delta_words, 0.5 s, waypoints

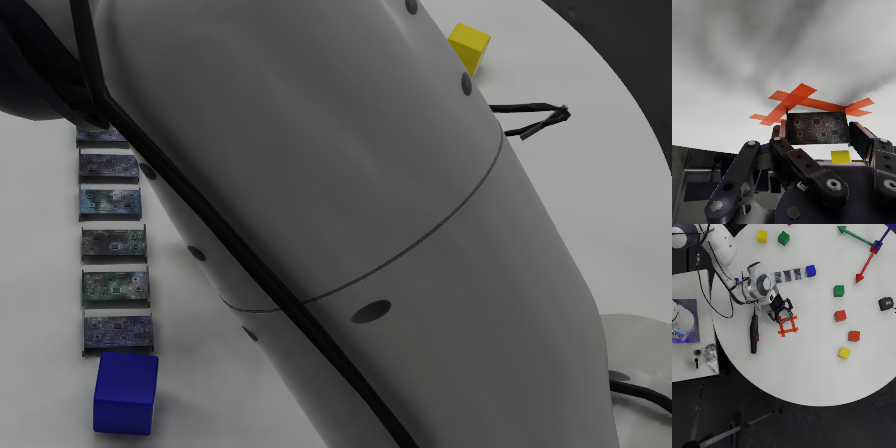R 148 675 721, 57 68 46, -62 0 78, 64. Camera 701, 14 71 69, 98 -20 0

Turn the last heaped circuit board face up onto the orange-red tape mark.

R right 2 up 39 tipnear 7 ccw 4 tipleft 3 close 39
